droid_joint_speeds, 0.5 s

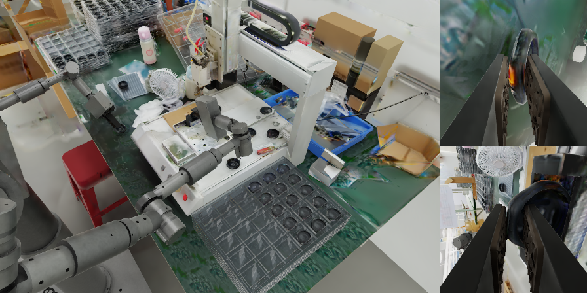R joints 154 -105 -60 -29 57 78 -3, 619 53 241, 1 91 -42, 4 -42 -91, 11. L joints 84 109 -116 -89 -49 84 -8, 383 399 34, 27 -66 -70, 27 -65 71, 10. Camera 176 -721 1007, 40 55 -74, 81 -59 0

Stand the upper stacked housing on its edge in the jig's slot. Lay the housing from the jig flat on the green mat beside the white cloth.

[0.00, 0.00, 0.00, 0.03, 0.01, -0.02, -0.02, 0.92, 0.00, 0.00, 0.00, 0.02, 0.00, -0.01, 0.01, 0.93]
